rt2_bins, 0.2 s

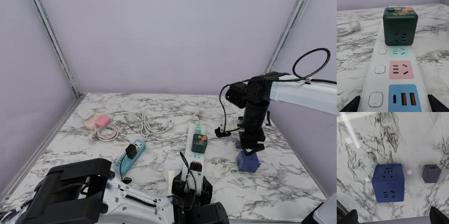R 264 -288 126, -3 -14 -99, 98 -20 0, 81. L 187 -94 28, 93 -19 -32, -21 -98 0, 78. Camera -90 1 575, 76 -1 -65, 0 -100 2

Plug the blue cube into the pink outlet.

0 126 126 123 106 133 127 24 128 128 128 128 128 128 149
